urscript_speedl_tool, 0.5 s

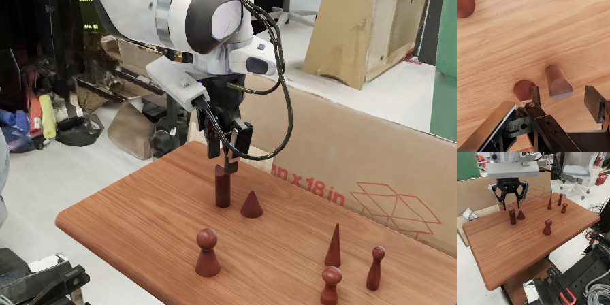R -11 490 780, -1 100 0, -52 0 85, 52. Camera 580, 0 52 85, 100 0 0

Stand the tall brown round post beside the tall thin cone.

speedl(in_tool([0.001, 0.000, 0.051, 0.00, 0.00, 0.00]), a=5)
rq_move(106)
